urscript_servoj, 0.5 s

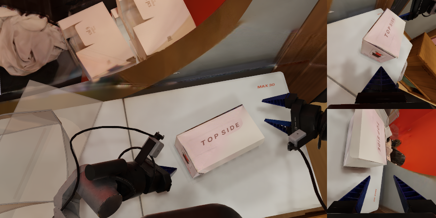R joints -25 -69 47 -54 15 -60 -95, 402 -354 135, 44 75 -48, 60 15 78, 70. L joints -18 27 -37 -113 49 61 85, 287 -61 118, 17 -72 -67, -69 -58 43, 0. Camera 130 -2 1168, 31 -6 -95, -18 -98 0
servoj([-0.4400, -1.1985, 0.8234, -0.9344, 0.2576, -1.0524, -1.6497]) # right
rq_move(82) # right
servoj([-0.3203, 0.4653, -0.6401, -1.9709, 0.8496, 1.0666, 1.4834]) # left
rq_move(255) # left

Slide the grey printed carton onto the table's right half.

servoj([-0.4400, -1.2003, 0.8218, -0.9356, 0.2576, -1.0524, -1.6489]) # right
servoj([-0.3169, 0.4704, -0.6640, -1.8922, 0.7073, 0.8703, 1.6539]) # left
